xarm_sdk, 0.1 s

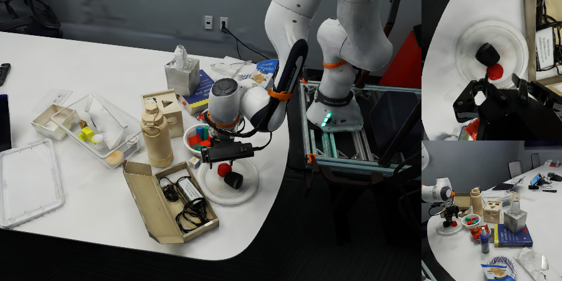R 386 327 53, 1 0 -100, 94 35 1, 69. Camera 319 928 857, 11 -66 -74, -99 -16 0
arm.set_servo_cartesian([385.7, 326.8, 53.0, 179.5, -0.1, 110.3])
arm.set_gripper_position(665)

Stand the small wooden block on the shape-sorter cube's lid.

arm.set_servo_cartesian([387.4, 325.6, 71.7, 179.7, 0.3, 110.0])
arm.set_gripper_position(632)
